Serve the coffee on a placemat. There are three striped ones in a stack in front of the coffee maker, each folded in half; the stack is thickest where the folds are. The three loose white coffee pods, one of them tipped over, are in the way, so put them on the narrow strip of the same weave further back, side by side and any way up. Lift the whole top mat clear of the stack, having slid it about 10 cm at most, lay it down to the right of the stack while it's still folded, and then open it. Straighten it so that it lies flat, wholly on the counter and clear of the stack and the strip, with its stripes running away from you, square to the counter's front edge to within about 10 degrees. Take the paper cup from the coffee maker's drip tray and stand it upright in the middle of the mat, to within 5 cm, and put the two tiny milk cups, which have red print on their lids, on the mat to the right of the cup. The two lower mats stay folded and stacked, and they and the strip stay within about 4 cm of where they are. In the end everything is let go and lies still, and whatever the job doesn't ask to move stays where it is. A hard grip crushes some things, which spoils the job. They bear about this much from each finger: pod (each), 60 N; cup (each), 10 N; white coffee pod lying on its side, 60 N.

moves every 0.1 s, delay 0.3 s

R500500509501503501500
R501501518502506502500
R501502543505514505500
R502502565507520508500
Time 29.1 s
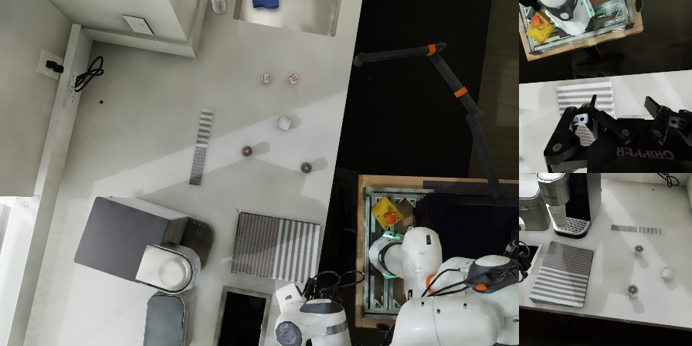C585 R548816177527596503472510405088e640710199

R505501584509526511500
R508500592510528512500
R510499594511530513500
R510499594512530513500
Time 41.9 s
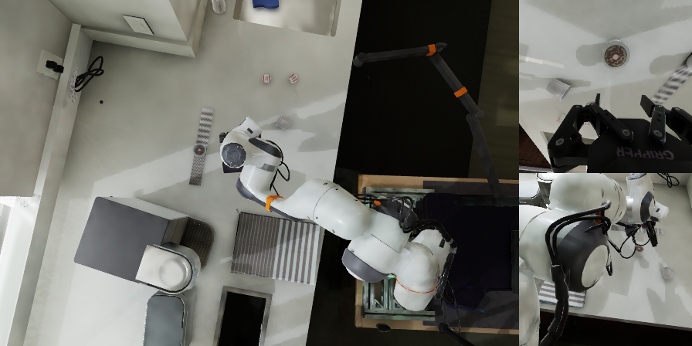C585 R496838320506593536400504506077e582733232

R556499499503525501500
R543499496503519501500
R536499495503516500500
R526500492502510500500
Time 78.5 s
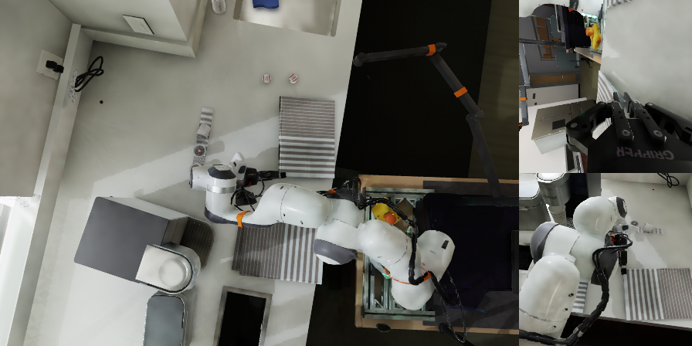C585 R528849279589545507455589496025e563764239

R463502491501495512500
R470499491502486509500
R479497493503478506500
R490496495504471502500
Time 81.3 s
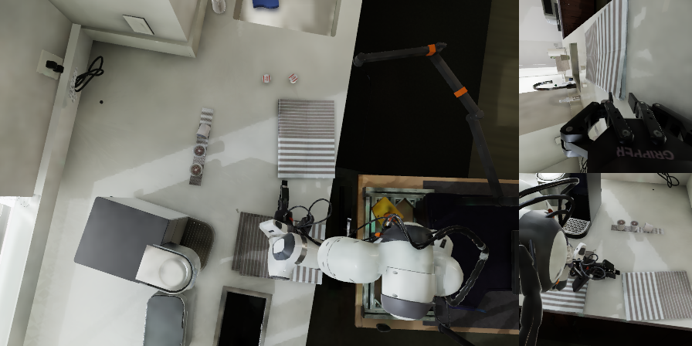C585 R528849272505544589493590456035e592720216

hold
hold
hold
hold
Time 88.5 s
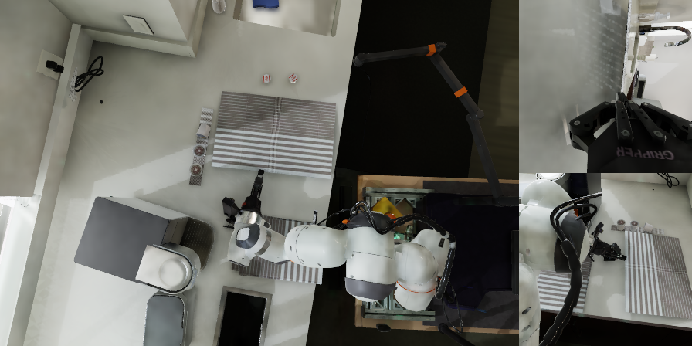C585 R508847284522537591508407536003e575735222

R502498500
hold
hold
hold
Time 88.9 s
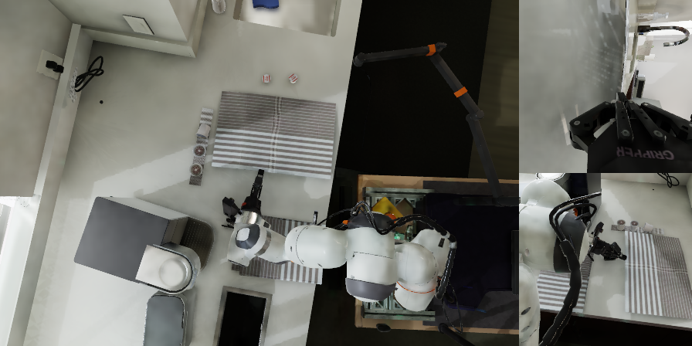C585 R508846284522536591508407535003e575735222

hold
hold
hold
hold
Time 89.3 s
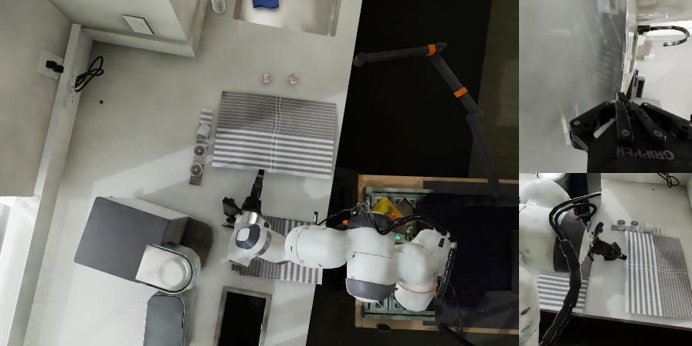C585 R508846284522536591508407535003e575735222

hold
hold
R499507501498500501514
R499514502496500502509
R499519503495500502520
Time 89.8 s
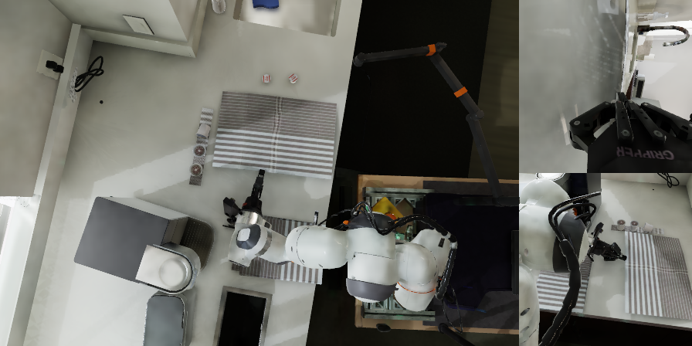C585 R508846284522536591508407535003e575734222

R499523504494500502510
R497520496492500503510
R494517487489500504500
R492496480488501504500
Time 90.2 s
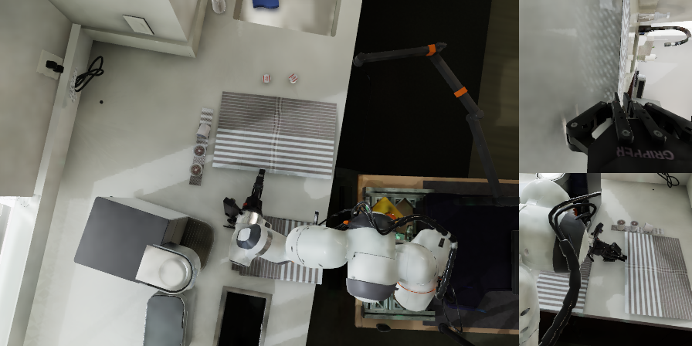C585 R509848284521537590507407536024e575734222

R493474475488501505500
R490454474492502516500
R488443474497503527500
R488453471501505540510
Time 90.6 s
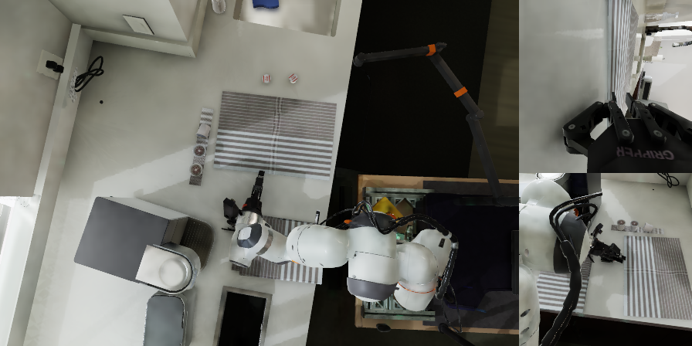C585 R507848280520544588510410543024e578732221

R489467467503508549510
R488483464502509554507
R485490464502509557500
R482495464499509558508
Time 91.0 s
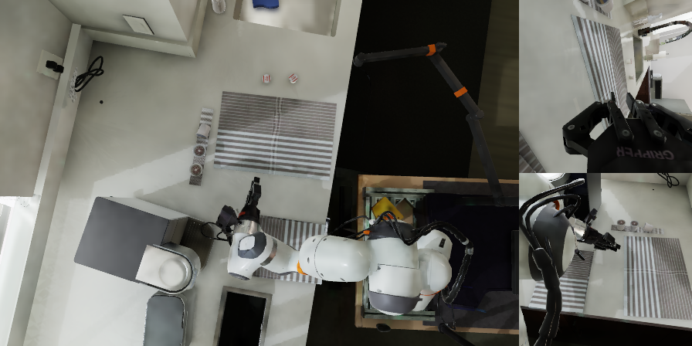C585 R502831272509548587540418541034e587724216

R480496464497508559509
R479498464494508559508
R478499464491507559500
R477501463487507558509
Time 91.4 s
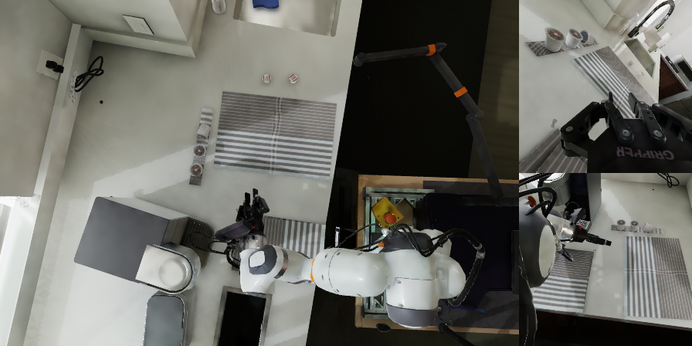C585 R497828261489546588581453534043e594719212

R477501463485507558509
R477501462481507557507
R476501461478507556500
R476501461474506554509
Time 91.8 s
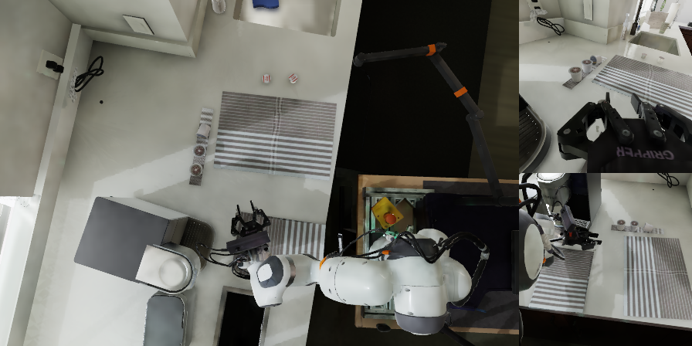C585 R491827251470542585595509529052e596717209

R476501461471505553510
R476501461468504551507
R476501460465504550500
R476501459462505548509
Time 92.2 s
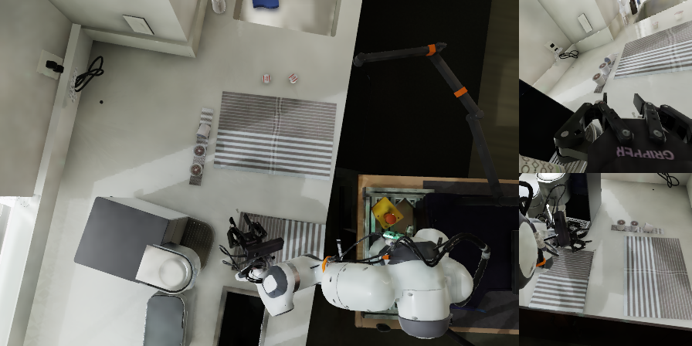C585 R485828239452539579576563515061e597717207

R476500459460505546509
R475500458457505542507
R475501458455505540500
R475502459452505537510
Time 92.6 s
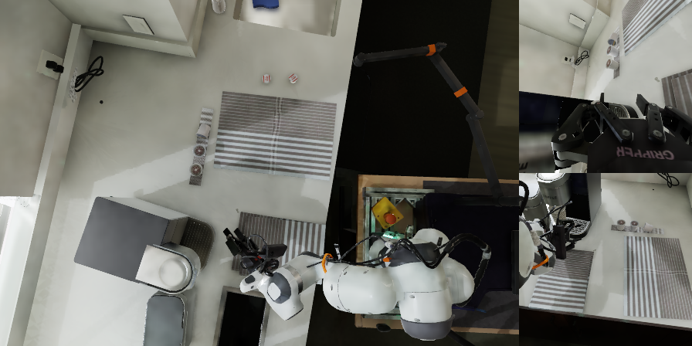C585 R479828228436537567538591485071e598717207

R473503459450504534510
R471505459448505531508
R469507460447505529500
R468511461447506525509
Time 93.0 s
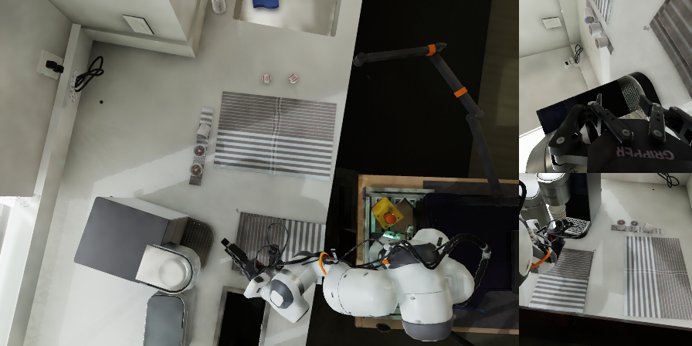C585 R474828215424538553502583444081e598717206

R468515462447505522509
R470517468453505516507e474514511
R473517473460504512500e475514511
R476515480469503508500
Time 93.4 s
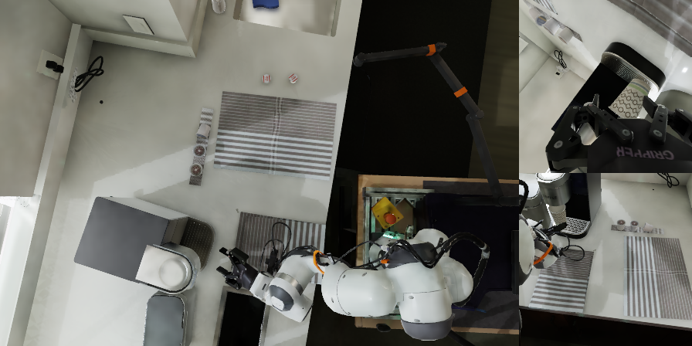C585 R469828204415538537480542412089e596717207

R479513483475502506500
R483511488483501504500
R485508492489500502500
R487506494493500500500
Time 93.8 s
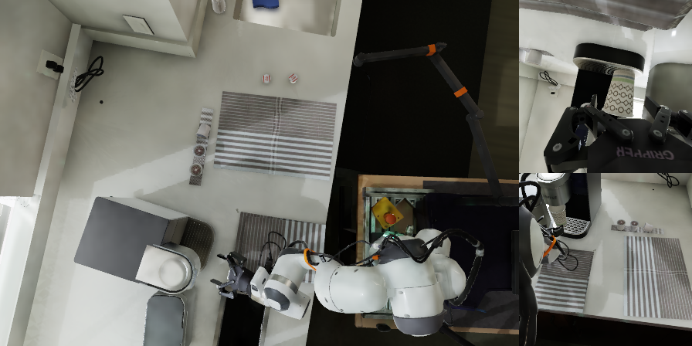C585 R465831197412539528474510404088e593719208

R488505495495499500500
R489505495495499500500
R489505495495499500500
R490505496496500499500
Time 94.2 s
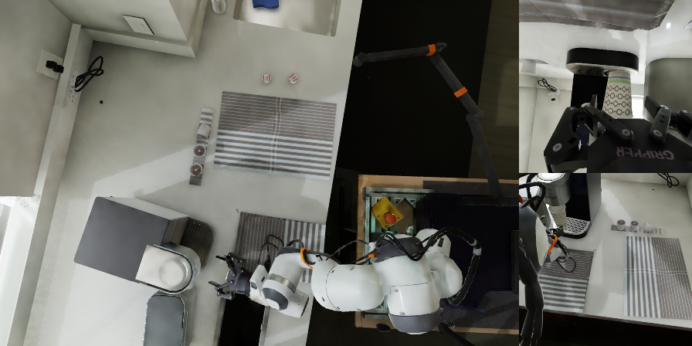C585 R464832197412539526473504404088e591720209

R493504498
R496503500
R499501501
hold
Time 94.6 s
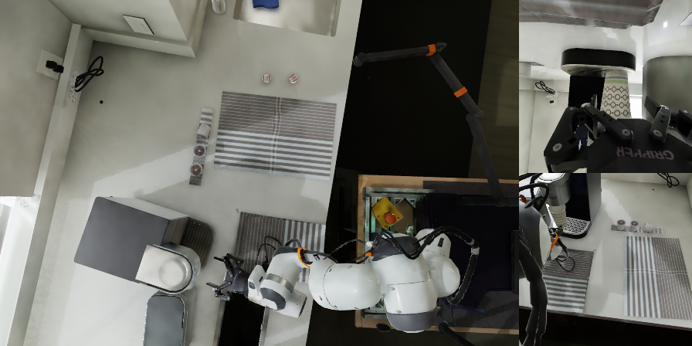C585 R461832195412540524474500403088e590721210

R502499501
R502498501
R502499501
R502499501
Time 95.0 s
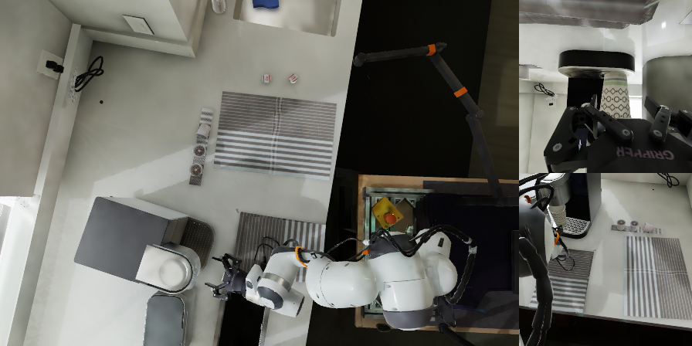C585 R460833195412541524474499404088e589722210

R502499501
R502499501
R502499501
R502499501
R495500503
R487502505
R476503508
R466506509
R461509510
R459511510
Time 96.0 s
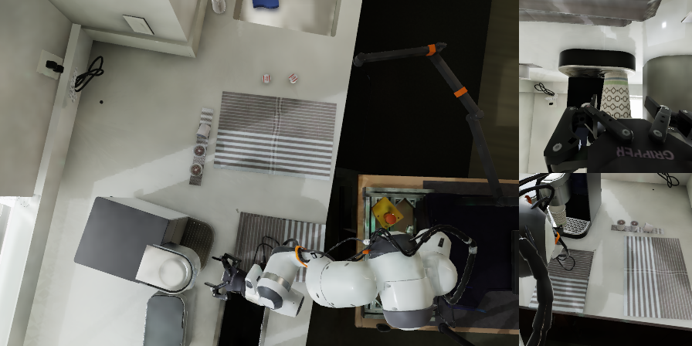C585 R459832196412540524473500404088e588723211

R459512510
R459511510
R465510508
R470509506
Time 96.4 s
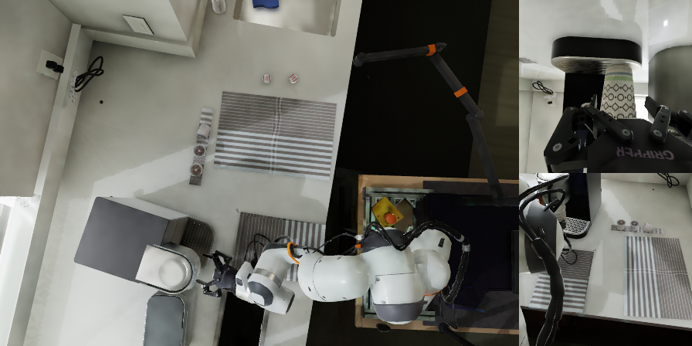C585 R450832199412540525473500404088e583726214

R479509504
R486509502
R491509501500499499481
R493508501500499499481
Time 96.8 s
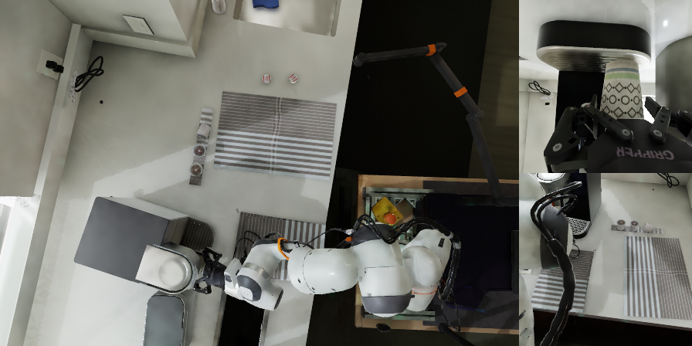C585 R442832201412540524473500404088e579730216

R494507501501499499484
R495506501501499500494
R498501500
R500495498
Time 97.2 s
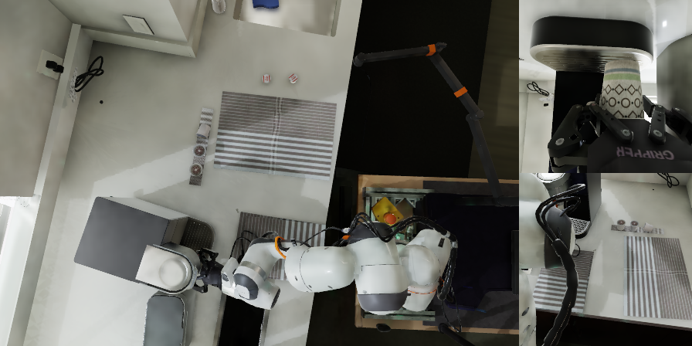C585 R441833201412540524473499404070e577731216

R518492493500501500500
R534491488500504500500
R553490484500506500500
R568488482501508501500
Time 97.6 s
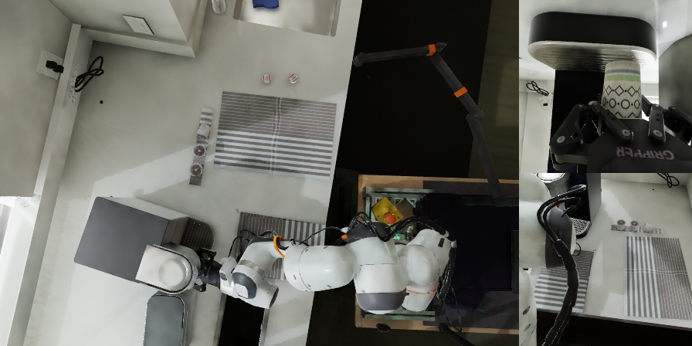C585 R440833201412541524474500404070e578731216

R580487497502512502500
R587485513502516503500
R582485543502520503500
R574483566502523504500
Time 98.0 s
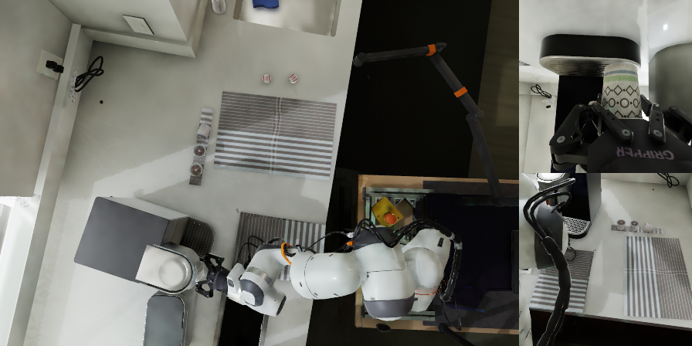C585 R451834195414543527470500405070e583726213

R564482583502525505500
R559483591502526505500
R556485593501527504500
R555486591501526504500
